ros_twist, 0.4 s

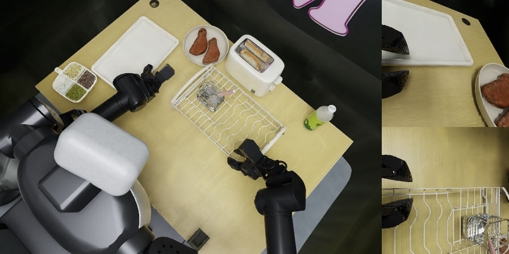R 401 -177 131, 0 57 -82, 100 0 0, 30. L 470 343 30, 56 50 -66, 8 -83 -55, 27. Camera 150 -194 1228, 19 19 -96, 69 -72 0

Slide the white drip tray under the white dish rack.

right_twist: {linear: {x: 0.000, y: 0.000, z: 0.000}, angular: {x: 0.00, y: 0.00, z: 0.00}}
right_gripper: {position: 0.029}
left_twist: {linear: {x: 0.020, y: 0.018, z: -0.036}, angular: {x: 0.01, y: -0.01, z: 0.01}}
left_gripper: {position: 0.012}
